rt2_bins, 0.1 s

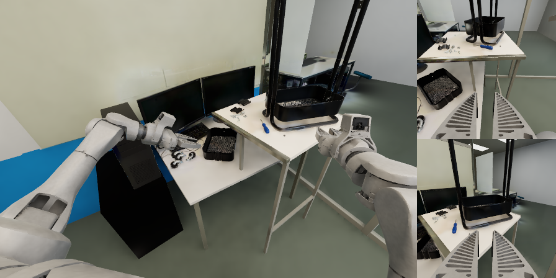R 618 -238 186, 96 -8 -28, -8 -100 0, 29. L 633 259 89, 52 -64 -57, -77 -63 0, 35. Base. Head 13 36. Camera 46 35 547, 79 22 -58, 20 -98 -9

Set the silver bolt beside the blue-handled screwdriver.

0 128 128 128 128 128 128 194 128 128 128 128 128 128 180 132 127 128 128 128
